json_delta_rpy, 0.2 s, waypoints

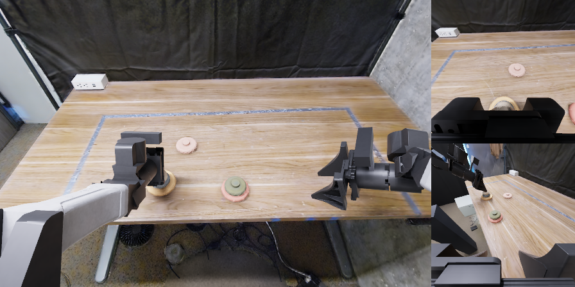R 327 -223 121, 44 76 -48, 87 -50 0, 74. L 423 215 67, 83 -6 -56, -8 -100 -1, 27. Camera 15 49 626, 68 -2 -73, -4 -100 -1

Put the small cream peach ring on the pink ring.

{"right": {"position": {"x": 0.1, "y": -0.2, "z": 0.1}}, "left": {"position": {"x": 3.0, "y": -0.4, "z": 10.0}, "rotation": {"roll": -0.3, "pitch": -1.0, "yaw": 0.0}, "grip": 0.00}}
